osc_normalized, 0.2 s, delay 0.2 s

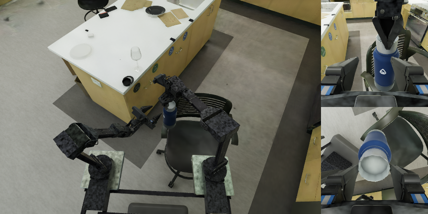R 350 -69 247, -2 3 -100, 66 -75 -3, 65. L 309 18 249, 73 -66 -18, -67 -74 0, 69. Camera -177 -20 1112, 51 1 -86, 2 -100 0

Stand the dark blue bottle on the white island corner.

[0.001, 0.041, 0.001, 0.002, 0.000, 0.028, 0.30, 0.003, -0.003, 0.000, 0.000, 0.000, 0.000, -0.98]
